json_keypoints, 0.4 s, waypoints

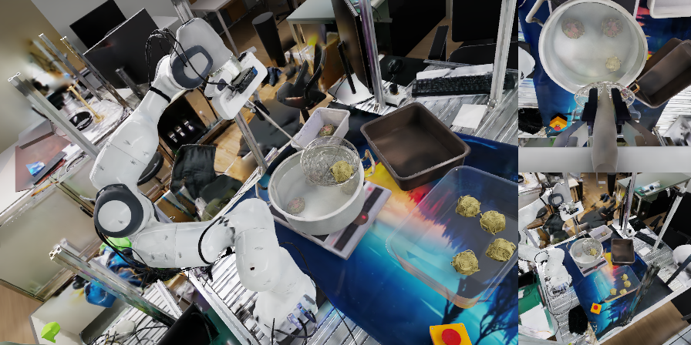R 297 228 460, 15 -24 -96, 98 17 11, 12. Camera -93 -518 1006, 26 70 -66, 69 -62 -38
{"arm": {"points": [279.1, 256.9, 575.6, 281.2, 225.7, 458.7, 312.6, 231.2, 462.1]}}

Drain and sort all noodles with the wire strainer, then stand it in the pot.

{"arm": {"points": [303.8, 149.7, 568.5, 319.7, 119.6, 453.0, 339.0, 123.4, 456.4]}}
